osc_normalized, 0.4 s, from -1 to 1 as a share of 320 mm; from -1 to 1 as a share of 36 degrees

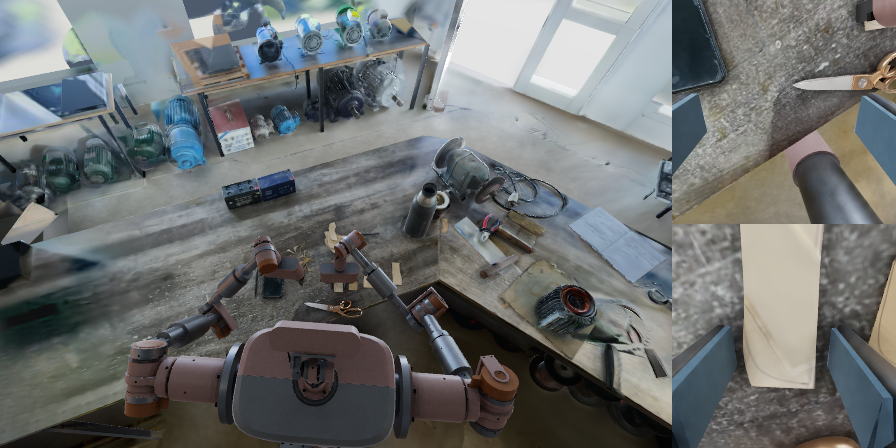R 454 -29 13, 0 0 -100, 8 -100 0, 45. L 391 143 171, 4 -18 -98, -12 -98 18, 78. Camera -128 -39 1388, 53 3 -84, 7 -100 1

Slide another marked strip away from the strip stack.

[0.002, -0.001, 0.025, 0.000, 0.000, 0.000, -0.10, 0.000, 0.000, 0.000, 0.000, 0.000, 0.000, -1.00]
